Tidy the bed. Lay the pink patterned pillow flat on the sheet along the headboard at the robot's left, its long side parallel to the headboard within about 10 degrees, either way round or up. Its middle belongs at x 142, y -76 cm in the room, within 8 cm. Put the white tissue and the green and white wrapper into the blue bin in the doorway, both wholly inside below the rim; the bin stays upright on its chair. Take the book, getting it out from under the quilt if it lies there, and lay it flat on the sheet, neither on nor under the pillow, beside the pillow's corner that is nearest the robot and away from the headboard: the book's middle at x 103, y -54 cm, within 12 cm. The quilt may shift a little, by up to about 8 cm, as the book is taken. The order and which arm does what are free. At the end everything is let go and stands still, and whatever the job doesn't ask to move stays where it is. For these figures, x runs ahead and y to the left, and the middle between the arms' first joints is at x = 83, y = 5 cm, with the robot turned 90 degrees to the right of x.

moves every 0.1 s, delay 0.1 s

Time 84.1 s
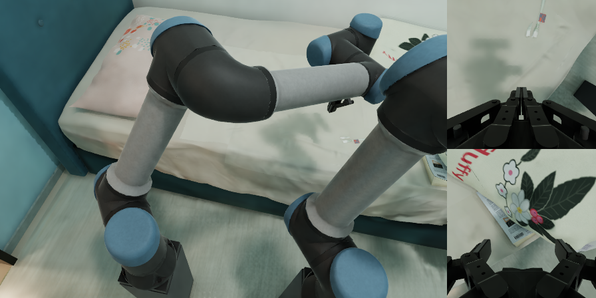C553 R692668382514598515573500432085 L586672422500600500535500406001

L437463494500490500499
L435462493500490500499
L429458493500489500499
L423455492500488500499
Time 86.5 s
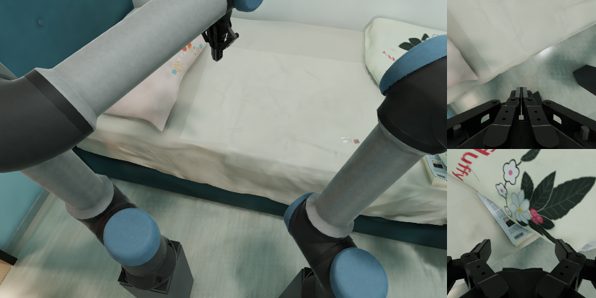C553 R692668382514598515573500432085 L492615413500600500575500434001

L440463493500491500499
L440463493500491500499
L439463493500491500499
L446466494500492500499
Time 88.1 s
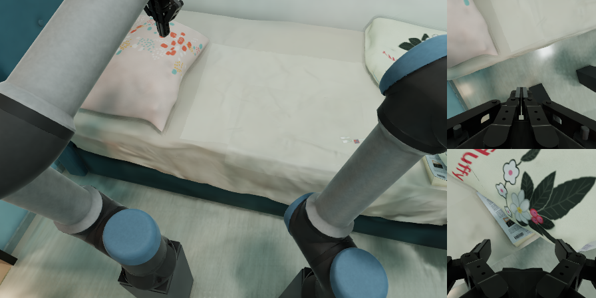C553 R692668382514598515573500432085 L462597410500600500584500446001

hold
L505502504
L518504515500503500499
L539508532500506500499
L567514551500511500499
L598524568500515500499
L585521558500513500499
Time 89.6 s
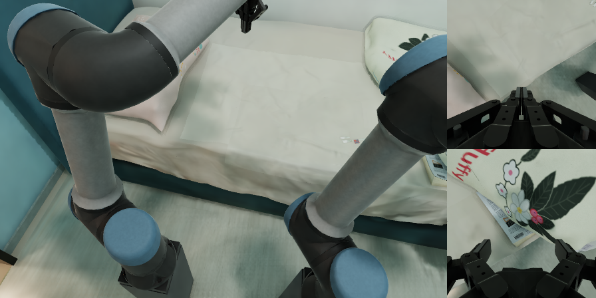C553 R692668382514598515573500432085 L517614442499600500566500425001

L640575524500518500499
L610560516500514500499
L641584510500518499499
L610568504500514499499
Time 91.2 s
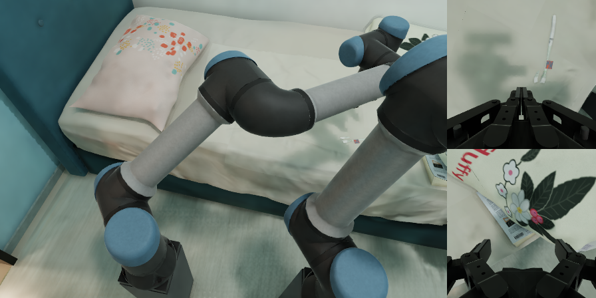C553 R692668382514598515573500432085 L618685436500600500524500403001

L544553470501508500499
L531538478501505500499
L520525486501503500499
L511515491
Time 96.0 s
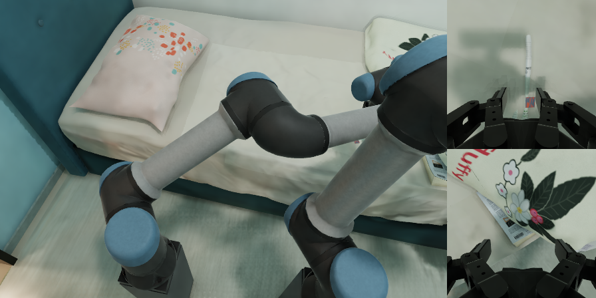C553 R692668382514598515573500432085 L632706427500600500517500401039

L501507498
L500506498
L501506498500500500507
L501506498500500500507
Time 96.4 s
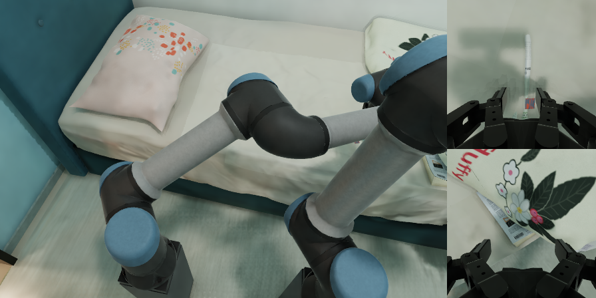C553 R692668382514598515573500432085 L632708427500600500516500401039

L501507498500500500507
L501507498500500500507
L500507498
L500508498
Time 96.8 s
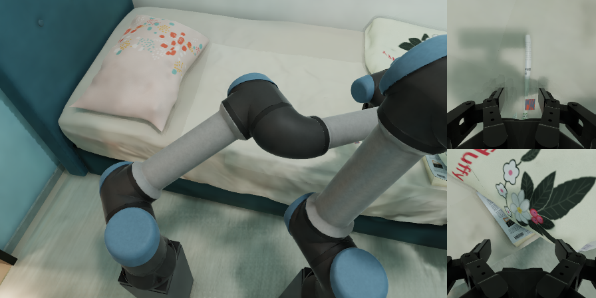C553 R692668382514598515573500432085 L632708427500600500516500401046

L500508498
L501508498
L501508498
L501508498
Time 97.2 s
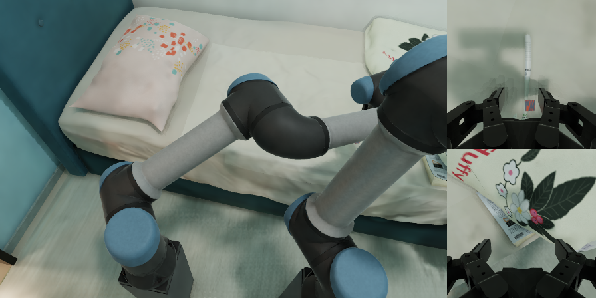C553 R692668382514598515573500432085 L632709427500600500516500401046

L501508498
L500507498
L500508498
L500508498
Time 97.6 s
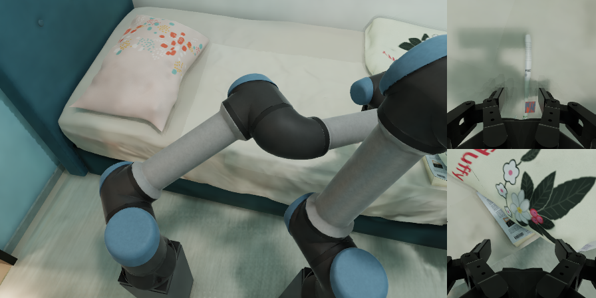C553 R692668382514598515573500432085 L632710427500600500516500401046

L500508498
L500508498
L501508498
L501508498
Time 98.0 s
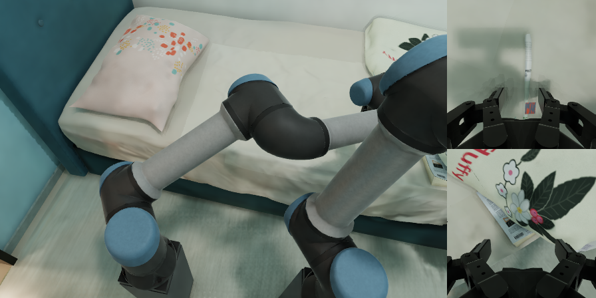C553 R692668382514598515573500432085 L632711427500600500516500401046

L501508498
L500508498
L500507498
L500507498
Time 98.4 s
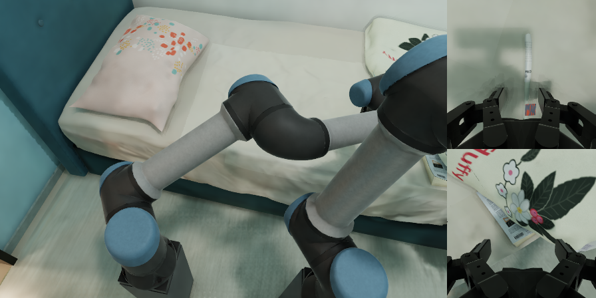C553 R692668382514598515573500432085 L632712427500600500516500401046

L500508498
L501507498
L501508498
L501508498
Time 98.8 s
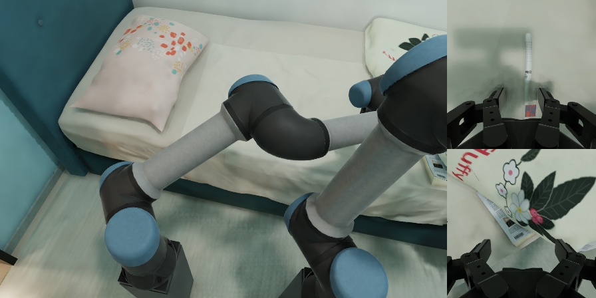C553 R692668382514598515573500432085 L632713427500600500516500401046

L500508498
L500507498
L500507498
L500508498
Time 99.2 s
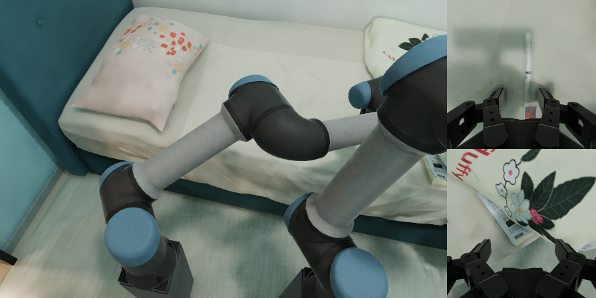C553 R692668382514598515573500432085 L632714427500600500516500401046

L500508498
L500508498
L500508498
L501508498
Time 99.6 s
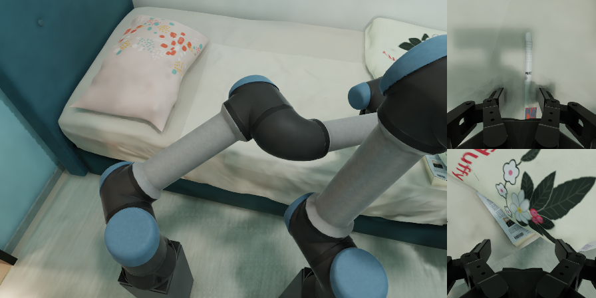C553 R692668382514598515573500432085 L632715427500600500516500401046

L501508498
L501508498
L501508498
L501507498
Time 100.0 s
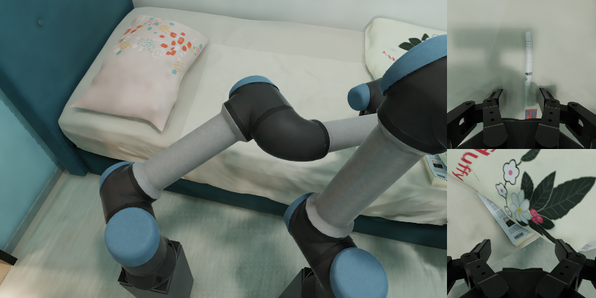C553 R692668382514598515573500432085 L632716427500600500516500401046

L501507499
L500507499
L500506498
L500500500
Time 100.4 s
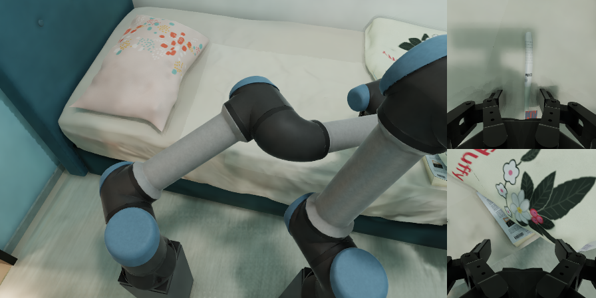C553 R692668382514598515573500432085 L632717427500600500516500401046

hold
L499499500
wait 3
L499500500500500500460
L499500500500500500460
L499500500500500500460
hold
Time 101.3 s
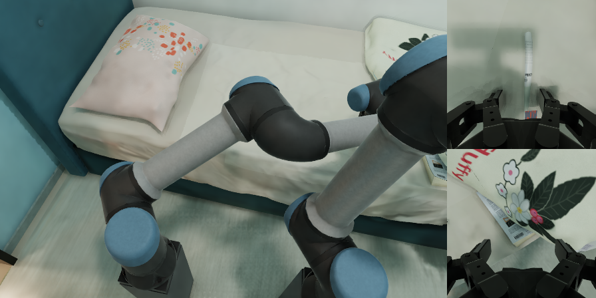C553 R692668382514598515573500432085 L632716426500600500516500401041

L500501500500500500464
L499502501500500500478
L499502501500500500478
L499502501500500500478
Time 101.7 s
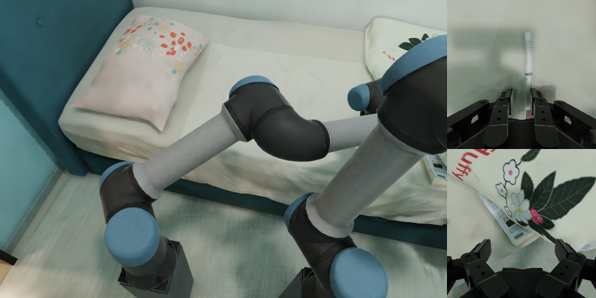C553 R692668382514598515573500432085 L632716426500600500516500401022

L499502501
L499502501
L499502501
L499502501
L499502501
L499502501
L499502501
L499502501
L499502501
L499502501
L499502501
L499502501
L499494501
L499486501
L496466501
L493447501
L476438499500497500490
L460435498500493500490
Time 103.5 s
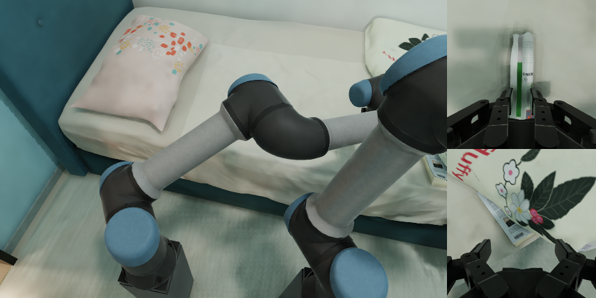C553 R692668382514598515573500432085 L631710426500600500516500401022

L457447498500493500490
L460460498500493500490
L467472499501494500490
L472479499501495499490
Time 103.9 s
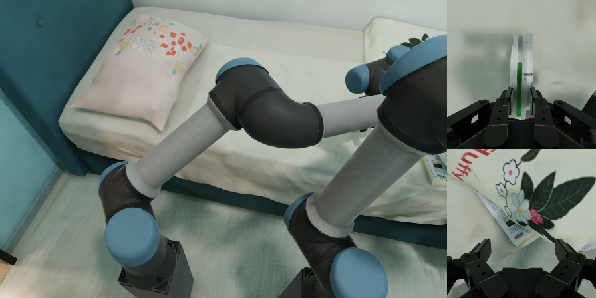C553 R692668382514598515573500432085 L622697425499600500521500402022

L476483499501496499490
L477485500501496499490
L478485500500496499490
L478486500500496499490
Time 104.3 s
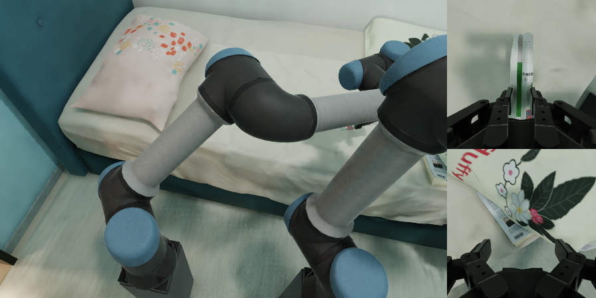C553 R692668382514598515573500432085 L616693424499600500524500403022

L483489501
L484489501
L483489500500497500490
L482488500
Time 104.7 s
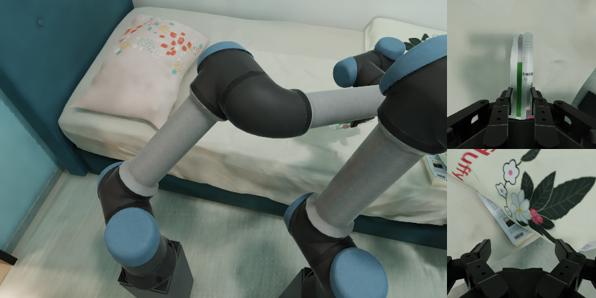C553 R692668382514598515573500432085 L611690424499600500527500404022

L480487500500497500490
L480486500501497499490
L479486500501496499490
L479486500501496499490
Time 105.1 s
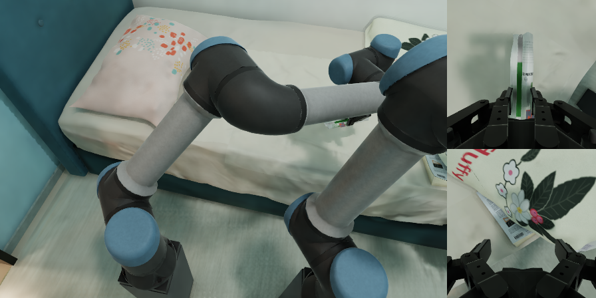C553 R692668382514598515573500432085 L607688424499600500528500404022

L479486500500496499490
L479486500500496499490
L478486500500496499490
L478486500500496499490
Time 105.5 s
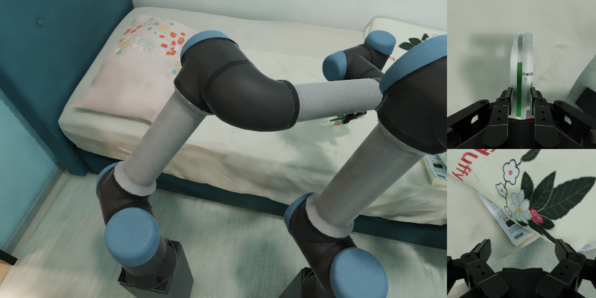C553 R692668382514598515573500432085 L602685423499600500531500405022

L478486500500497499490
L479486500500497500490
L479486500501497500490
L479486500501496500490
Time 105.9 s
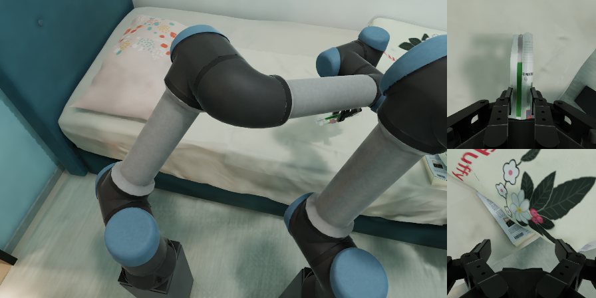C553 R692668382514598515573500432085 L596682423499600500534500406022

L478487499501496500490
L483490500500497499490
L483490500500497499490
L483489500500497499490
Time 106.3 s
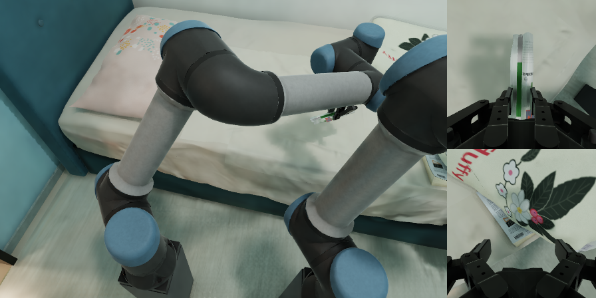C553 R692668382514598515573500432085 L592679422499600500536500407022

L482488500500497499490
L480487500500497499490
L480487500500496499490
L479487500500496499490
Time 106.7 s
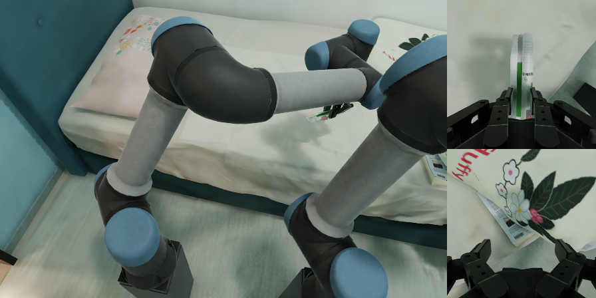C553 R692668382514598515573500432085 L587677422499600500538500408022

L479487500500496500490
L479486499500496500490
L479486499500497500490
L478487499500497500490
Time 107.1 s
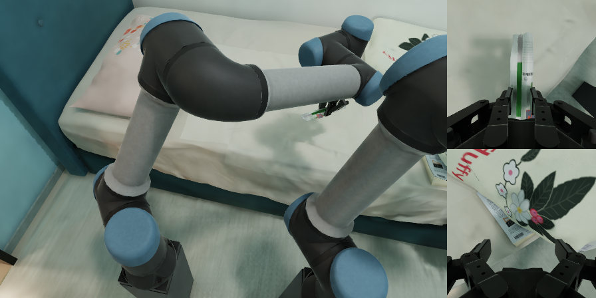C553 R692668382514598515573500432085 L582674421499600500541500409022

L477487499500497500490
L477487499500496500490
L477487499500496500490
L477487499500496500490
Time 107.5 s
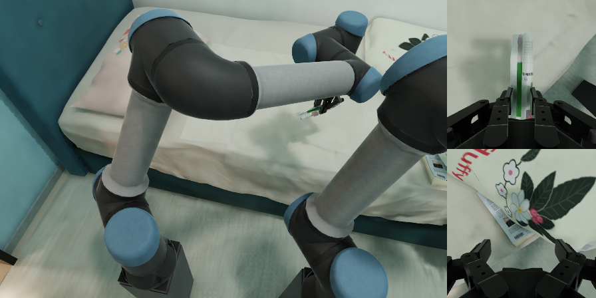C553 R692668382514598515573500432085 L577670421500600500543500410022

L477487499500496500490
L477487499500496500490
L482490499
L482490499
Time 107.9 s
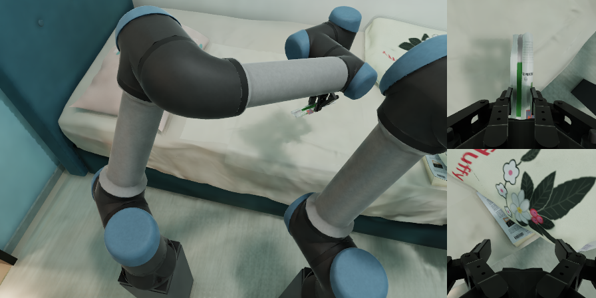C553 R692668382514598515573500432085 L572667420500600500545500411022

L482490499500497500490
L480490499500497500490
L479489499500497500490
L478488499500496500490
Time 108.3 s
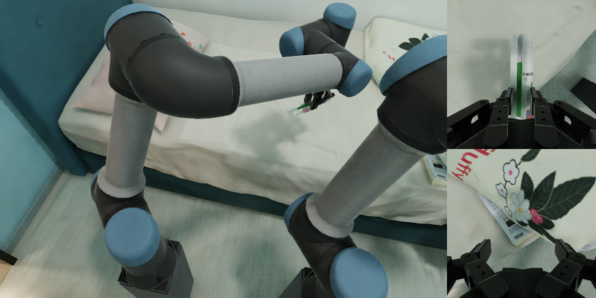C553 R692668382514598515573500432085 L568665420500600500547500412022

L477488499500496500490
L477487499500496500490
L477487499500496500490
L477487499500497500490
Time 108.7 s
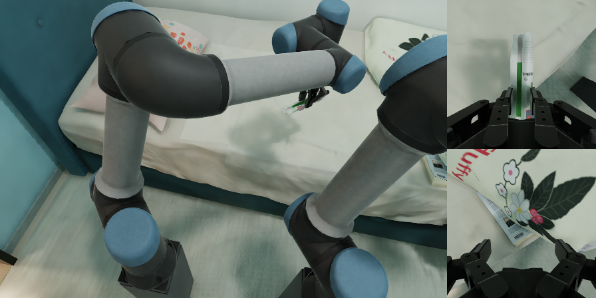C553 R692668382514598515573500432085 L563662419500600500550500413022

L477488499500497500490
L477488499500497500490
L477488499500496500490
L477488499500496500490
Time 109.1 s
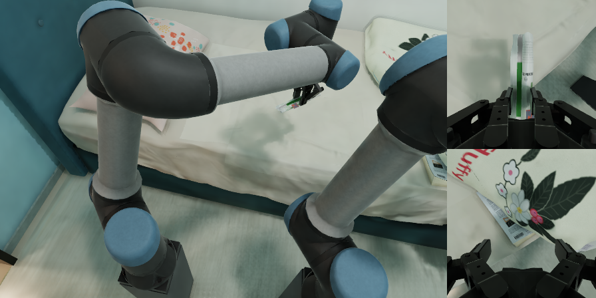C553 R692668382514598515573500432085 L558659419500600500552500414022

L477487499500496500490
L477487498500496500490
L477487498500496500490
L482491499
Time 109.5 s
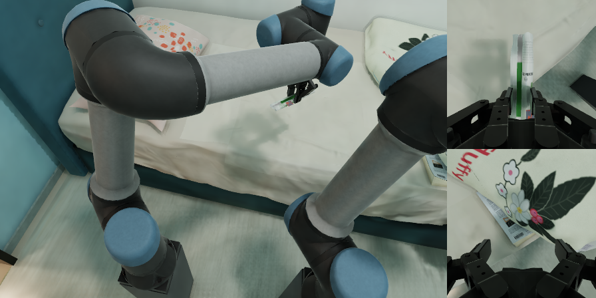C553 R692668382514598515573500432085 L553656419500600500554500416022

L482491499
L481491499500497500490
L480490499
L478489499500497500490
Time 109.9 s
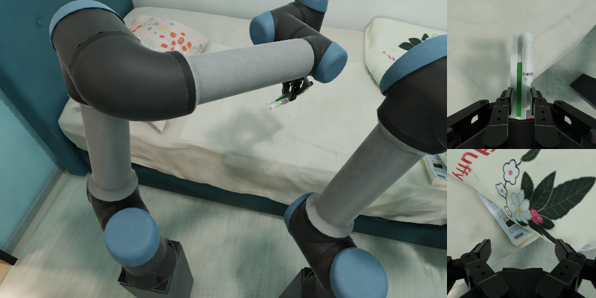C553 R692668382514598515573500432085 L548654418500600500556500417022

L478488499500497500490
L477488499500496500490
L477487498500496500490
L477487498500496500490
